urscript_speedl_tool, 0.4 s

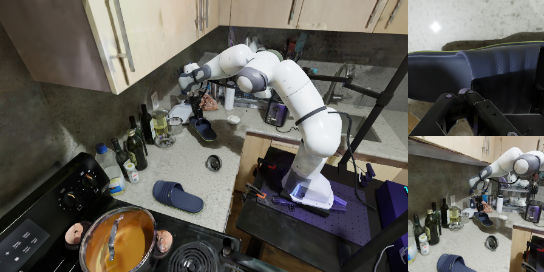R -36 697 1040, 13 97 -21, -37 24 90, 58. Camera 816, 0 62 78, 100 0 0

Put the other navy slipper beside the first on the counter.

speedl(in_tool([0.173, -0.230, -0.026, -0.04, -0.11, -0.41]), a=5)
rq_move(202)
